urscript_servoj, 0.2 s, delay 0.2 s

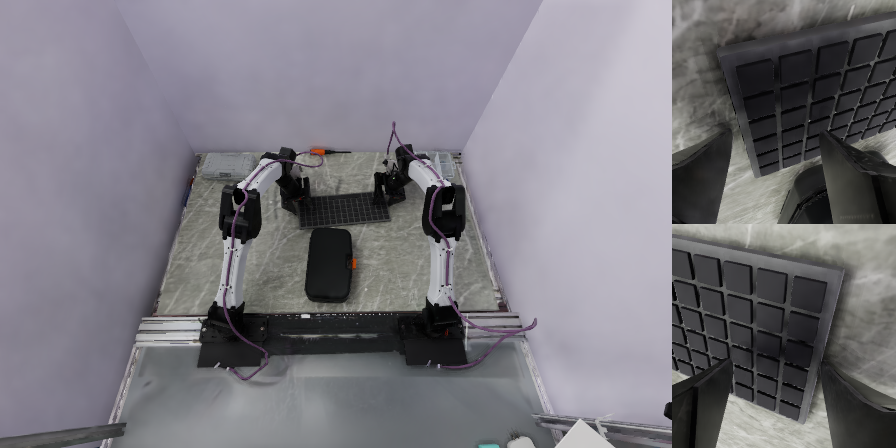R joints 6 135 110 -51 -22 1, 468 -194 28, 19 40 -90, 17 -91 -37, 65. L joints -16 140 120 -61 19 -22, 442 111 25, 5 -36 -93, 9 -93 36, 65. Camera -187 13 955, 51 -2 -86, -2 -100 2
servoj([0.1026, 2.3524, 1.9198, -0.8951, -0.3816, 0.0159]) # right
rq_move(68) # right
servoj([-0.2711, 2.4508, 2.0904, -1.0661, 0.3387, -0.3925]) # left
rq_move(69) # left

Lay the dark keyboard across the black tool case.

servoj([0.1329, 2.3340, 1.9231, -0.9025, -0.4633, 0.0328]) # right
rq_move(69) # right
servoj([-0.3020, 2.4523, 2.1311, -1.0505, 0.4131, -0.4131]) # left
rq_move(70) # left
